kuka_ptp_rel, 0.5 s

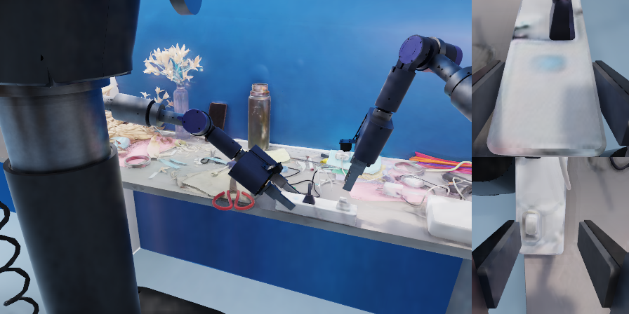R joints 100 -39 -87 -109 71 104 -55, 342 -427 99, 0 27 -96, 100 -1 0, 38. L joints 46 106 -17 -52 -61 27 27, 338 -296 27, -2 -83 -56, -100 3 -1, 54. Camera -386 -418 426, 87 33 -36, 36 -93 0

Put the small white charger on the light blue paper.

R: PTP_REL {A1 -2.00, A2 -0.73, A3 0.97, A4 -0.78, A5 -0.88, A6 -0.64, A7 -0.14}
L: GRIP(35.3)
